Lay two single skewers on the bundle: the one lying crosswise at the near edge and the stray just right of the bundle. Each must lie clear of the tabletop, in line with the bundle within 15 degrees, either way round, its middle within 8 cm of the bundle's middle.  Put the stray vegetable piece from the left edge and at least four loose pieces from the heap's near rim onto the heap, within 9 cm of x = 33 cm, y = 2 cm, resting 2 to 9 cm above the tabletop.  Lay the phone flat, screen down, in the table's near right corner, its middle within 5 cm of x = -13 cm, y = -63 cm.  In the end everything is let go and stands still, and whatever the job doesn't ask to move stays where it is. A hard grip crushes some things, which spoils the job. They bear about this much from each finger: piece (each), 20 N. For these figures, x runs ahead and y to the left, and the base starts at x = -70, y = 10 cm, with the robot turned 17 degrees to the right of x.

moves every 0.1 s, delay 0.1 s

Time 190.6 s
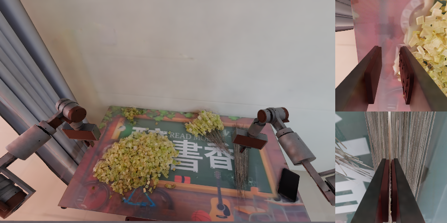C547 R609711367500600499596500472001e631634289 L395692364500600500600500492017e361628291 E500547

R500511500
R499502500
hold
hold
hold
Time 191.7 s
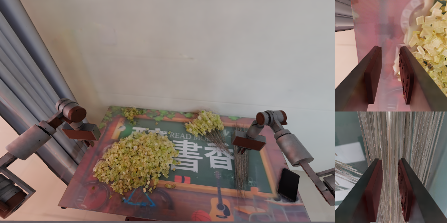C547 R609715368500600499596500472014e631634289 L395692364500600500600500492017e361628291 E500547

hold
R502488499
R503476499
R516477495500503500534
R530480491500505500534
R547489485500507500515
R558497481500509500500
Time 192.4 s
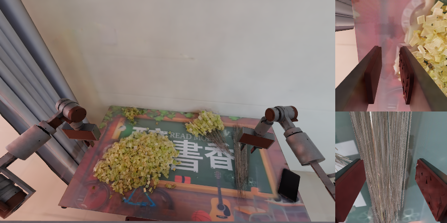C547 R617706365500600500595500468048e638633286 L395692364500600500600500492017e361628291 E500547

R562500479500510499500
R562500478500511500500
R563500478500511500500
R563500479500510500500
R561499479500509500500
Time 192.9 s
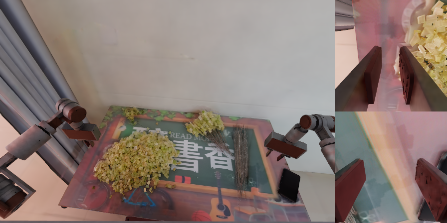C547 R650705354499600500587500451048e654630273 L395692364500600500600500492017e361628291 E500547

R560499479500510499500
R549504483500508499500e512495486
R538508487500506500500e506498491
R522515492500504500500
R507521497
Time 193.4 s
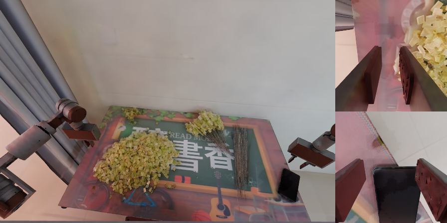C547 R677709345500600500579500438048e663627265 L395692364500600500600500492017e361628291 E500547

R502512499
R500502499
hold
hold
hold
R501508500500500500492
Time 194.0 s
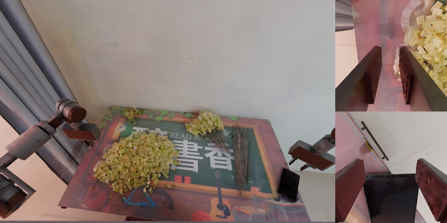C547 R677712345500600500578500438048e662628265 L395692364500600500600500492017e361628291 E500547

R502516500500500500492
R502517500
R502516499
R497509494
R492502490
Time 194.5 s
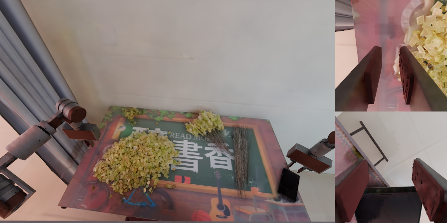C547 R678719344500600500578500438041e661629265 L395692364500600500600500492017e361628291 E500547

R486500485500497500500
R481500483499493500500
R479501480499491500500
R477501478500490501500
R478501475500490500500
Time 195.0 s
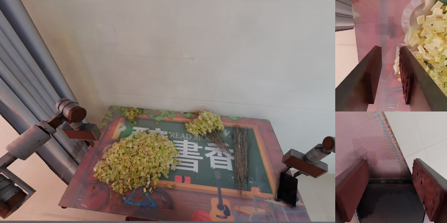C547 R668719337500600500585500447041e662631256 L395692364500600500600500492017e361628291 E500547

R479501474500490500500
R479501473499490500500
R480500473499490500500
R481500473500490500500
R483501471500490500500
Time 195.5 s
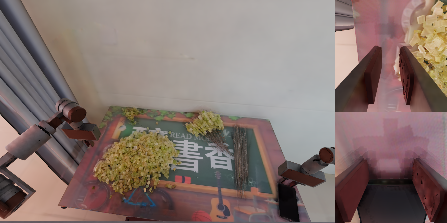C547 R657719323500600500593500464041e665632243 L395692364500600500600500492017e361628291 E500547

R484501470500490500500
R485500470500490500500e503497475
R486500469499490500500e503496476
R486501469499491500500
R490501474500493500500
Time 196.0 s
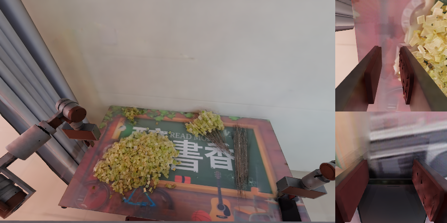C547 R647719306500600500599500484041e668629229 L395692364500600500600500492017e361628291 E500547

R494500478500496500500
R498488489
R501476499
R501469498503497497509
R500465493505494494509
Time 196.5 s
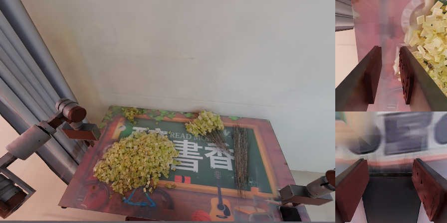C547 R645713300500600501599500489044e672624223 L395692364500600500600500492017e361628291 E500547

R500478482509489489500
R499492474514484485500
R499498468516481483500
R498499466516480482500
R497499465516480481500e495482454
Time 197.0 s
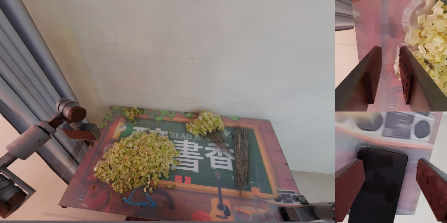C547 R645704289522594527596474512050e678611207 L395692364500600500600500492017e361628291 E500547

R496498465517480481500e488485451
R495499463516480482500
R495499464516480481500
R494499465517480481500
R493498465516479481500
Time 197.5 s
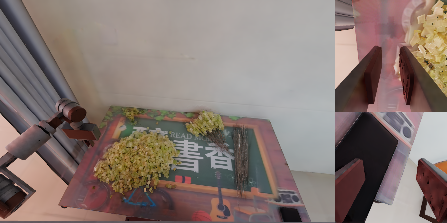C547 R645703272535566566571435528050e672604185 L395692364500600500600500492017e361628291 E500547

R493498464516479481500e475499468
R493498466517480481500e477506477
R491499467517480481500
R492500468517480481500
R494511477515484482500
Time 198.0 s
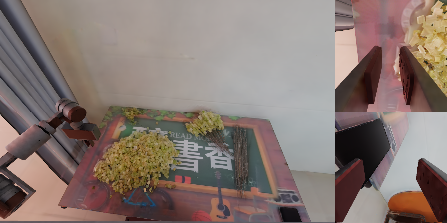C547 R642702251519526595526406520050e657611173 L395692364500600500600500492017e361628291 E500547

R495521487513489485500
R496529496511495488500
R497535502510498489500
R496528504508499492500
R496520505506499494500e446538520
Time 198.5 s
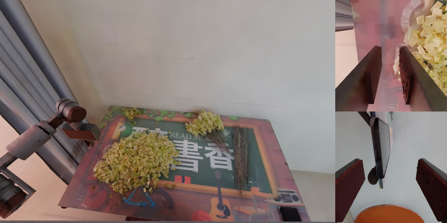C547 R642716248512504599503400504050e639631178 L395692364500600500600500492017e361628291 E500547

R498510503503500497500e466520510
R496503501
hold
hold
hold
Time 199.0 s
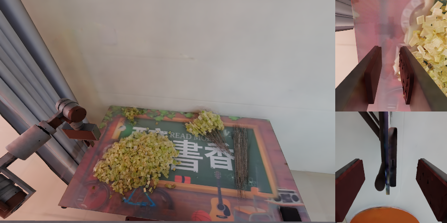C547 R640720249511500599501400500050e627640183 L395692364500600500600500492017e361628291 E500547

R503498511
R506497522
R507497525
R506498524
R504499521
R503499519
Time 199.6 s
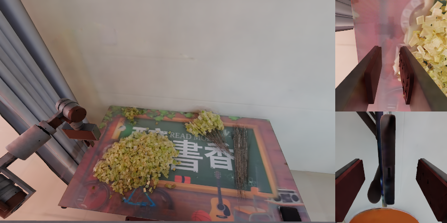C547 R642719259512500599501400500050e633638184 L395692364500600500600500492017e361628291 E500547

R502499510500499500460
R501500502500499500460
R500500500500500500469
R499500500500500500485
R500499500500500500491
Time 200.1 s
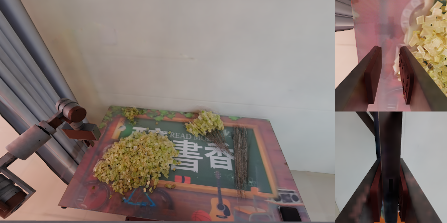C547 R643719263511500599500400500010e636638185 L395692364500600500600500492017e361628291 E500547

R500499500500500500491
R500500500500500500491
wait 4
R500488500
R500477501
R502478504499500490491
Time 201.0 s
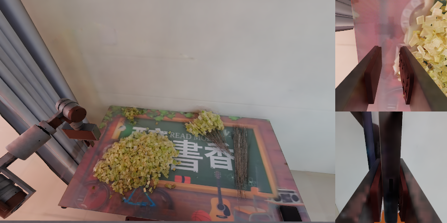C547 R643716264511500599501400500010e638635184 L395692364500600500600500492017e361628291 E500547

R503482508498500481491
R502484512497500475491
R502486515496500469491
R502488514496500467491
R503489511496500466491
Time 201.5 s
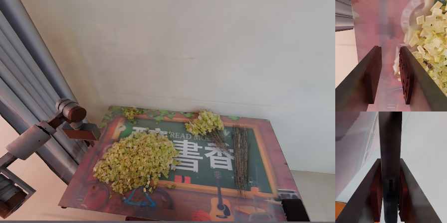C547 R643707270511501599455411506010e645628179 L395692364500600500600500492017e361628291 E500547

R502492508496500465491
R501494505497500465491
R500495503496500465491
R500496503496500465491e499497497
R500497502496500465491e499499498
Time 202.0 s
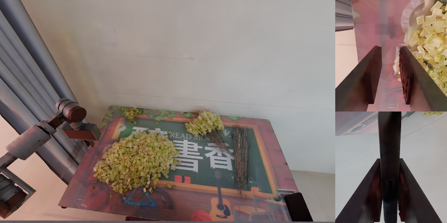C547 R645703274511500599408462511010e644625175 L395692364500600500600500492017e361628291 E500547

R500498501496500465491
R500500499496500465491
R500502498496500465491
R500502497496500465491
R499503496496500465491
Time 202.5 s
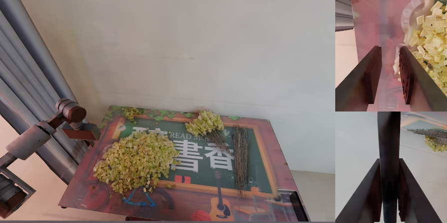C547 R645702274511500599406532511010e640625173 L395692364500600500600500492017e361628291 E500547

R499504496496500465491
R499504496496500464491
R499506493496500465491
R499509490496500466491e491505501
R499512487496500467491e490508503
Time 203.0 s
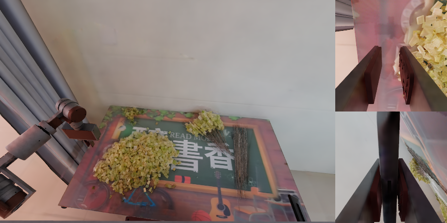C547 R644705270511500599449586505010e634628172 L395692364500600500600500492017e361628291 E500547

R498514485497500468491
R498515488498500475491
R498515491498500482491
R498514494499501488491
R499514497499501495491
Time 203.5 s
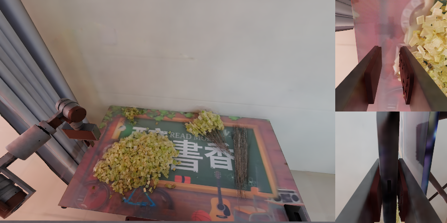C547 R644713263511500599496600500010e627633175 L395692364500600500600500492017e361628291 E500547

R499514500
R500514501500500499491
R500508501
hold
hold
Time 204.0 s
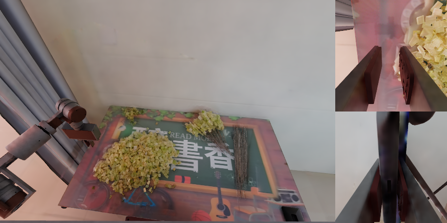C547 R644719263512500599500600500010e623639180 L395692364500600500600500492017e361628291 E500547

hold
R500500500500500500523
R500500500500499500523
R500500500500500500510
hold
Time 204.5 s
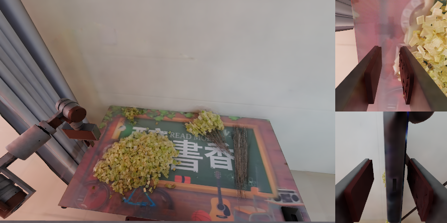C547 R644719263511500599500600500032e623639180 L395692364500600500600500492017e361628291 E500547

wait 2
R499500488
R497500476
R496500475
R497500477
R498497487500500500468
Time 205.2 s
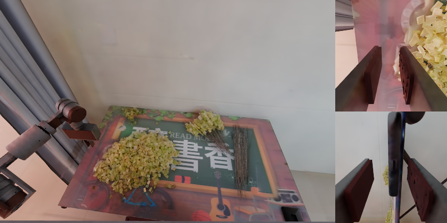C547 R643718254511500599500600500032e621639179 L395692364500600500600500492017e361628291 E500547

R499495497500500500468
R500497499500500500488
hold
R501500509
R502500518
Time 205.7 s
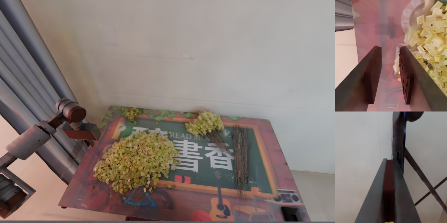C547 R641717254511500599499600500000e621638178 L395692364500600500600500492017e361628291 E500547

R503500522
R503500523
R503499522
R503499519
R500497500
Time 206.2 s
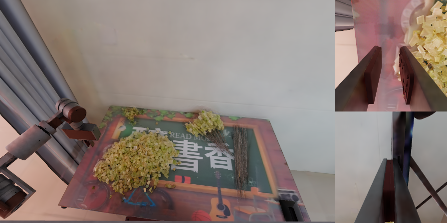C547 R643717264512500599499600500000e623637178 L395692364500600500600500492017e361628291 E500547

R498495482
R497493468500500500530
R496490461500500500530
R496492468500500500515
R497494477
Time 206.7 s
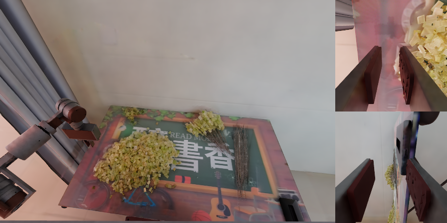C547 R643714252511499599500600501030e623634174 L395692364500600500600500492017e361628291 E500547

R498497489e504495495
R499499498e505498499
hold
hold
hold
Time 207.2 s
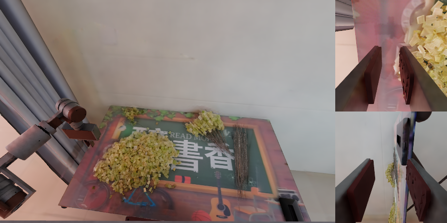C547 R641713248511500599499600500030e623632172 L395692364500600500600500492017e361628291 E500547

hold
hold
hold
hold
hold
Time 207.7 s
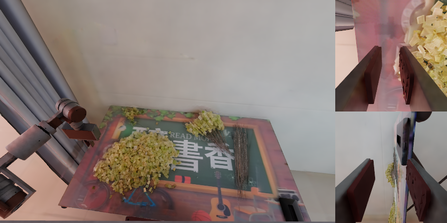C547 R641713248511500599499600500030e623632172 L395692364500600500600500492017e361628291 E500547

hold
hold
hold
hold
hold
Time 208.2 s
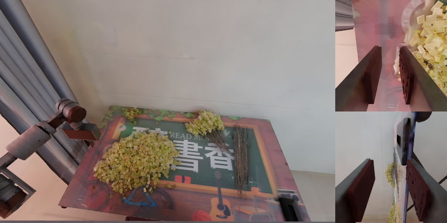C547 R641713248511500599499600500030e623632172 L395692364500600500600500492017e361628291 E500547

done
